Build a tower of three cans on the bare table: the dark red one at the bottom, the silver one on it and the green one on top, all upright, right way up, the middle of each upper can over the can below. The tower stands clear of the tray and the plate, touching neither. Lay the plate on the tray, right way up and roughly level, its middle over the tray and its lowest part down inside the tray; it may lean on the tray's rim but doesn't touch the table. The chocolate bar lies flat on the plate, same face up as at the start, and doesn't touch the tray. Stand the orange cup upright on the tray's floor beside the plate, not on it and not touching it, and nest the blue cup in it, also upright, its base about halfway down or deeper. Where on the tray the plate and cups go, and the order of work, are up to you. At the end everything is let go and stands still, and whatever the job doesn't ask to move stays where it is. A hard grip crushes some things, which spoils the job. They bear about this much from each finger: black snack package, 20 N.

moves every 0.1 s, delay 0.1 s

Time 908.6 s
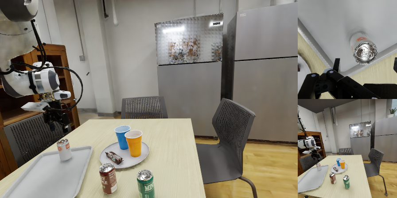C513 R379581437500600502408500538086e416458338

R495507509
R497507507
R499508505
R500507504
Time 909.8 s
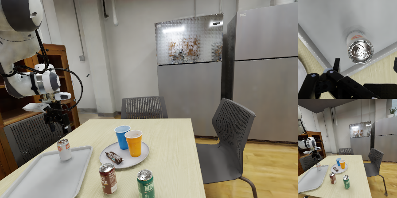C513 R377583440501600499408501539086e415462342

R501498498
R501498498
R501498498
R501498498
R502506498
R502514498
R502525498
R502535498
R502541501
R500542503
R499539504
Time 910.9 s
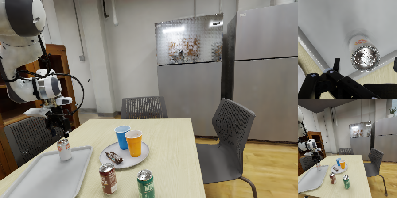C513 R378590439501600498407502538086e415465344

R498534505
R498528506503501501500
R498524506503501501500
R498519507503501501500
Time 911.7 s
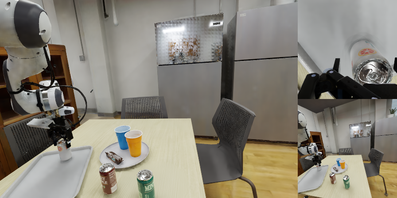C513 R378602438500600498407501538086e415470348

R498507507503501500460
R499506506502501500460
R499505504501501500460
R500502503500500500460
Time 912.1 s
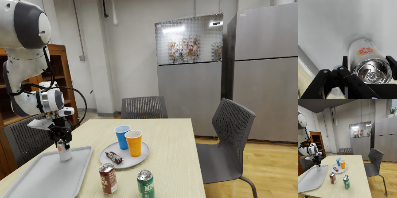C513 R378603439500600500408500538061e414471348

R500502502500500500460
R500502502500500500460
R500502501500500500460
hold
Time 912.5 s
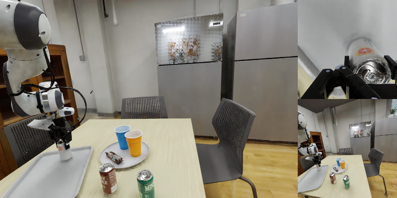C513 R378603440500600500408500539059e414471348

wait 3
R500497500
R500493500
R500484499
R500475499
R500463499
R501453497
R501457494
R500465491
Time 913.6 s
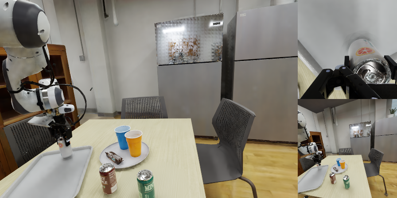C513 R378597442501600502408500539059e414470347

R499476489
R499483487497500501490
R499486487497500501490
R499486488497500502490
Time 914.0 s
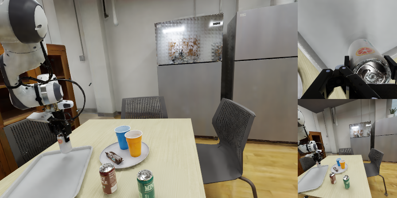C513 R378594442501600501408501539059e414467346

R500488491
R502492493
R502497496
R501501498
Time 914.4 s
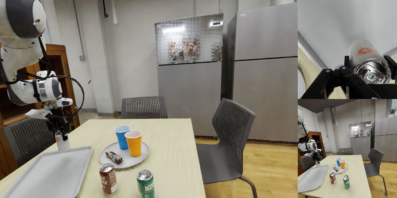C513 R378591440500600500408500539059e415465344

R500503500
R499503502
R498502503
R498501503
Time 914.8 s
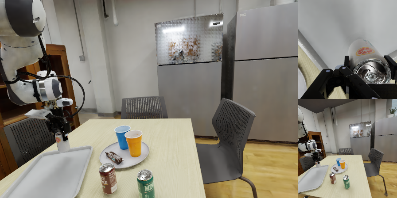C513 R378591439500600499408500539059e415464344

R499501504
R499501504
R499501504
R499501504
R499501504
R505499498
R512497493
R523493483
R532489473
R536484466
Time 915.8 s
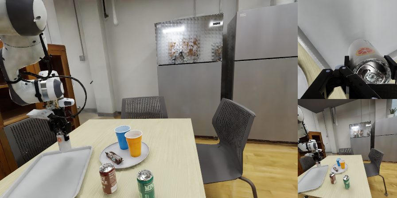C513 R381591438499600499408500539059e417463343

R538481461
R538479458
R538479457
R530482463
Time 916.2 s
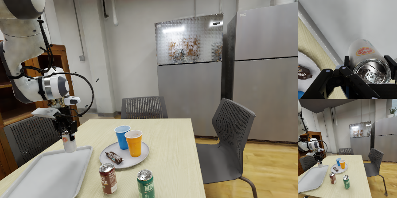C513 R394587430499600499408500539059e421456336

R530483463
R531483463
R534482461
R528484466
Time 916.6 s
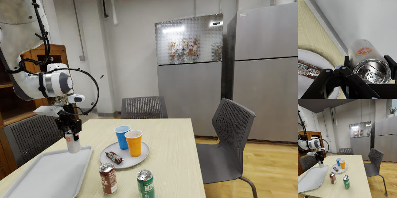C513 R401584423499600499408500539059e424450330

R529483466
R530483465
R534482462
R528484468
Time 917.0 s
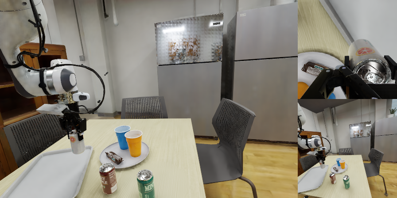C513 R412580414499600499408500539059e425444321

R529483467
R530483466
R533482464
R528484469
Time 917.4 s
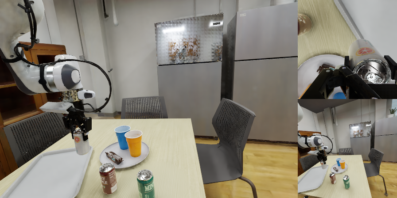C513 R420577407499600498408499539059e426440313

R530484468
R532484467
R536484464
R531486470
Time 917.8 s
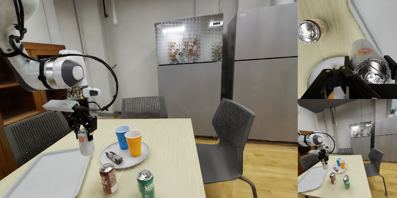C513 R429573399499600498408499539059e426437306

R532486469
R532487467
R534487465
R526489472
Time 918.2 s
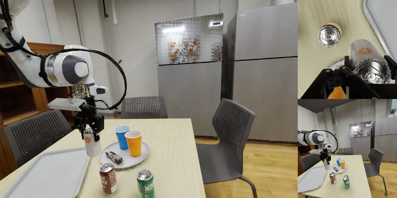C513 R439571391499600499408499539059e425435299

R524491473
R521494476
R520495477
R517496480
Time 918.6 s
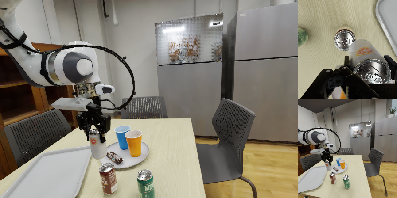C513 R445570386499600499408500539059e424434295

R513500485
R509503489
R506506492
R505507493
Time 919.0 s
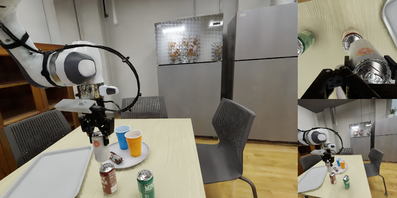C513 R448571382499600499408500539059e424434293

R505508495
R504509496
R504510498
R504508498
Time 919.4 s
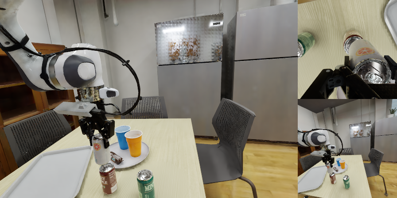C513 R448573381499600499408500539059e424434293

R504506499
R505503499
R505502499
R505501499
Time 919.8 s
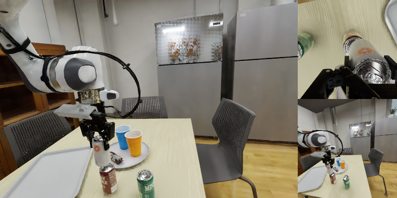C513 R448574381499600499408499539059e425434295

R505501499
R504501499
R503501498
hold
hold
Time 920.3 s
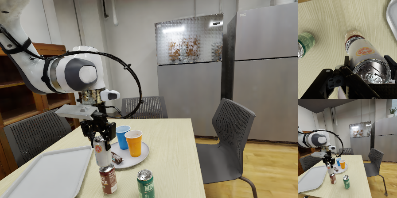C513 R449575381499600500408499539059e425434295

hold
hold
hold
R499502501
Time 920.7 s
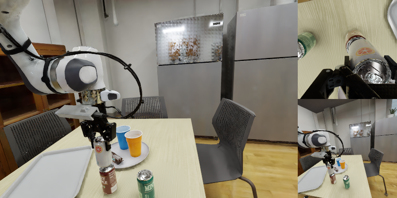C513 R450575381500600500408500538059e425434295

R499505500
R499507500
R499509500
R499508501
R500506501
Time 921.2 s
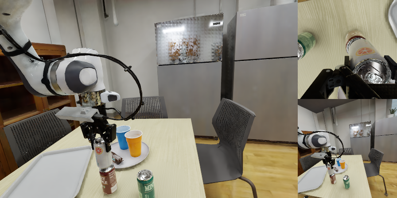C513 R449576381500600500407500538059e426434295

R500504501
R500502501
R500501501500501499528
R499501501500501499528
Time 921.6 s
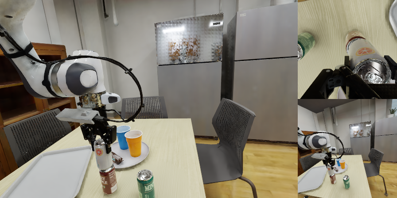C513 R450577381500600500407500538059e426434296

R499501501500501500528
R499501500500501500521
R498501500500501500512
hold
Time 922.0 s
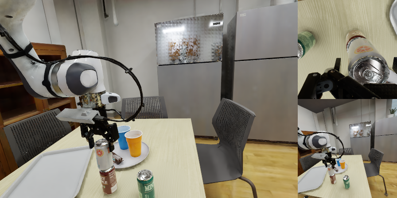C513 R450577381500600500407500538085e426434296

R498501500
hold
hold
hold
